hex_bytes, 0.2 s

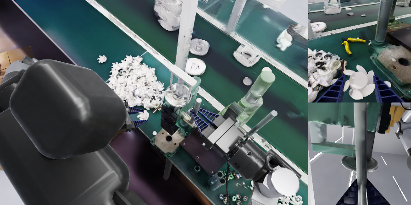R 120 642 313, -66 3 75, -74 13 -66, 14. L -44 982 455, 92 27 29, 30 0 -95, 46. Camera 1062, 0 88 47, 100 0 0

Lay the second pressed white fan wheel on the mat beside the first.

800800800800800800FFF7FD74A7A784B7FF7E7973
